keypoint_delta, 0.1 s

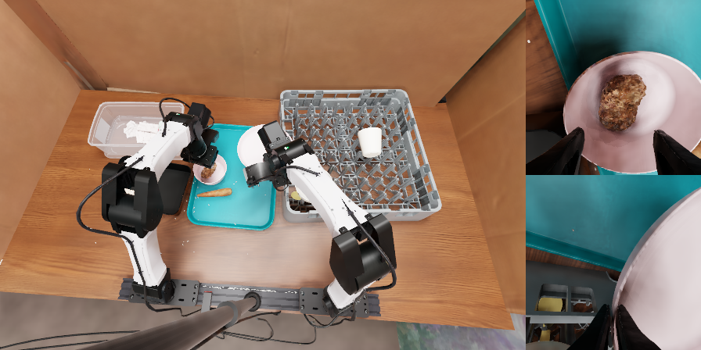R 42 724 324, -8 96 28, -31 -30 90, 4. L -196 789 388, 2 100 5, 95 -1 -31, 51. Camera 872, 0 92 40, 100 -1 0

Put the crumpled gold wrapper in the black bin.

R505482498492495514495496505 L506501498496500503505499501
